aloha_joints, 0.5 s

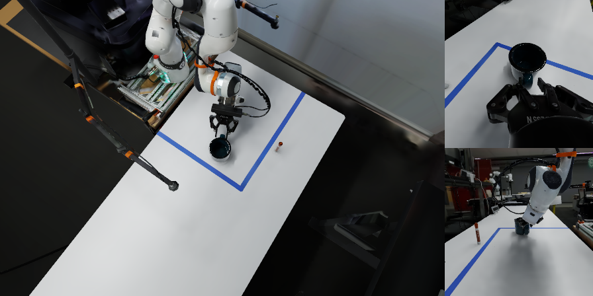R joints 25 19 -32 -151 -108 148 -12, 397 -162 67, 27 -67 -69, -92 -39 2, 48. Camera 646 -521 1310, -16 24 -96, 82 57 0
[0.436, 0.339, -0.554, -2.632, -1.885, 2.582, -0.214, 0.54]

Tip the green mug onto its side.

[0.431, 0.359, -0.550, -2.611, -1.893, 2.615, -0.192, 0.05]
